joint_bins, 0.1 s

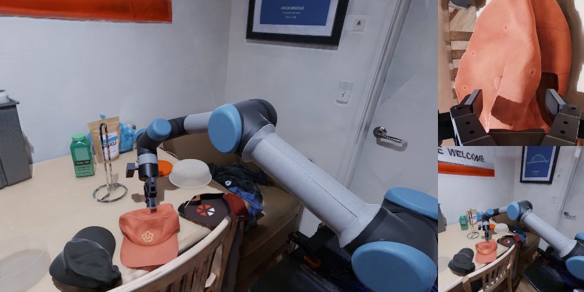R joints -173 -19 40 -65 -67 -77, 641 311 69, -70 30 -65, 64 -13 -76, 61. Camera -55 636 666, 67 -61 -42, -65 -76 7

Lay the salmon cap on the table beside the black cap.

129 114 143 114 124 133 182
